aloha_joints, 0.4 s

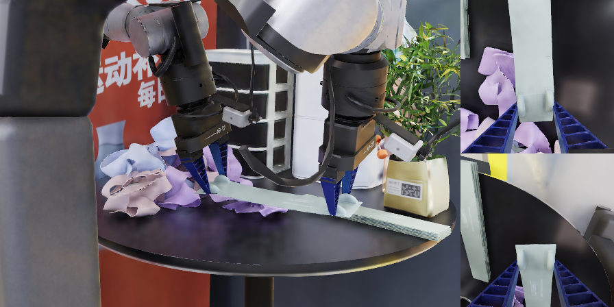R joints -9 -54 13 -112 -55 76 16, 317 -291 74, 20 11 -97, -96 -18 -21, 48. L joints -65 21 -80 -106 39 81 69, 274 -60 72, 23 -18 -95, -97 -16 -20, 48. Camera -421 -762 329, 71 68 -20, 69 -72 0
[-1.140, 0.374, -1.403, -1.844, 0.689, 1.406, 1.210, 0.46, -0.154, -0.941, 0.230, -1.951, -0.955, 1.335, 0.278, 0.47]

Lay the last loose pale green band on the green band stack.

[-1.171, 0.346, -1.365, -1.565, 0.597, 1.111, 1.466, 0.35, -0.207, -0.874, 0.147, -1.743, -0.885, 1.188, 0.197, 0.34]
